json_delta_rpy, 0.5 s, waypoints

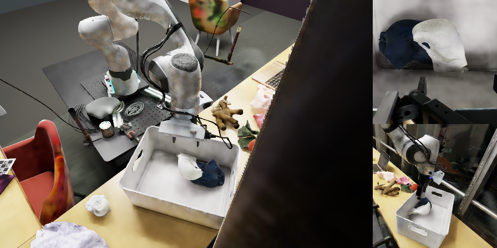R 584 -19 192, 1 1 -100, -77 -64 -1, 86. Camera 964 -311 827, -53 41 -74, 61 79 0

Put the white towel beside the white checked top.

{"arm": {"position": {"x": -2.0, "y": -3.8, "z": -156.8}, "rotation": {"roll": -0.4, "pitch": 0.5, "yaw": 2.5}, "grip": 0.80}}
